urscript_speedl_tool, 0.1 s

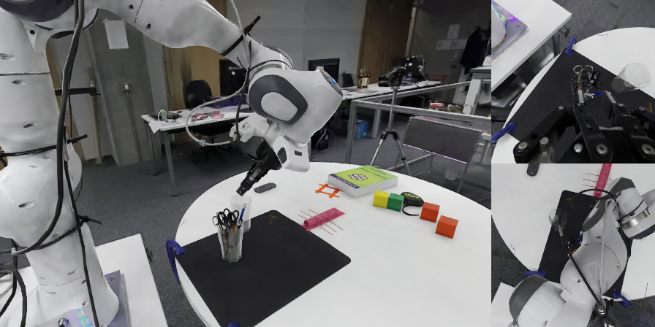R -15 322 646, -53 79 30, 41 -6 91, 29. Camera 579, -1 37 93, 100 3 0

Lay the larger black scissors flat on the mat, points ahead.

speedl(in_tool([-0.038, -0.004, 0.062, 0.00, 0.00, 0.00]), a=5)
rq_move(167)
